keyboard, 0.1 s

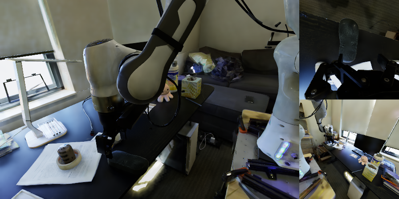R -132 371 397, -2 100 3, -35 2 -94, 87. Camera 499, -2 44 90, 100 5 0

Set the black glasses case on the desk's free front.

> x1
